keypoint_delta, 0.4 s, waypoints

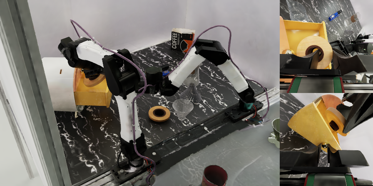R -114 796 1070, -100 1 5, 1 -87 50, 22. L -161 721 1065, 43 57 70, 88 -44 -19, 44. Camera 938, 0 62 79, 100 0 0

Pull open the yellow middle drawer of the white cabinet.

R500500500500481511500519489 L485530493454534501529490488
